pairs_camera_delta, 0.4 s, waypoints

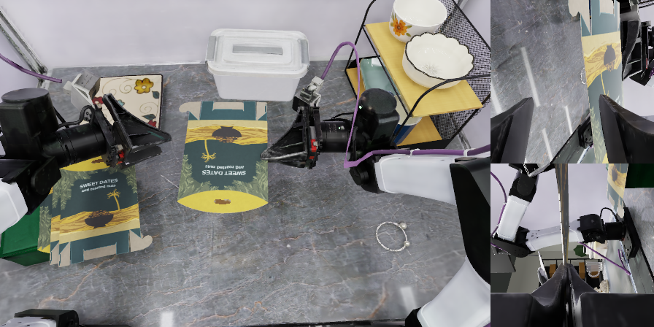R 40 -19 581, -100 -1 2, 1 51 86, 1. L -159 -39 593, 76 -32 57, 47 -33 -82, 57. Camera 707, -1 -49 -87

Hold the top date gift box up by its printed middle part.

R: position x=+3 y=+8 z=-6 rotation rx=+0.4 ry=-0.6 rz=-1.1 grip=-1 | L: position x=+25 y=+11 z=-15 rotation rx=-7.0 ry=+22.1 rz=+4.0 grip=-1
